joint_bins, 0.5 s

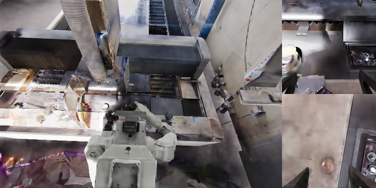R joints -29 -22 54 98 29 -43 78, 460 91 161, -6 40 -91, 98 17 1, 57. L joints -32 3 3 -127 5 27 1, 442 243 216, 93 -2 -36, -1 -100 2, 89. Camera -158 -48 1492, 56 -1 -83, 3 -100 3

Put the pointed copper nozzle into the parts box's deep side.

135 131 126 118 131 139 122 144 128 128 128 128 128 128 128 252
